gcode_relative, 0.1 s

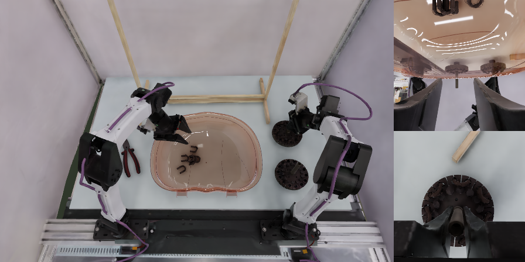R 401 -360 98, 59 45 -67, 60 -80 0, 15. L 309 70 170, -8 -40 -91, 98 -21 1, 43. Camera -160 -7 976, 52 3 -85, 1 -100 -4

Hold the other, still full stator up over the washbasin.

T1 G91 G1 X-3.8 Y3.9 Z1.1 A0.1 B0.8 C-0.9 S0.0
T2 G91 G1 X0.0 Y0.0 Z0.0 A0.0 B0.0 C0.0 S43.4
